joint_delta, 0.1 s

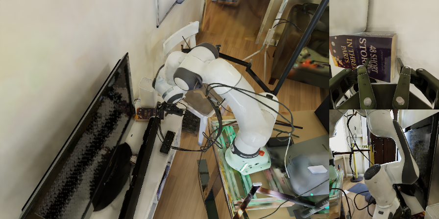R joints -33 52 -15 -113 104 155 -43, 427 362 33, 5 40 -92, -11 -91 -40, 55. Camera -472 417 1223, 62 -5 -79, -8 -100 0

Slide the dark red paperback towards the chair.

R497530503528507499497499
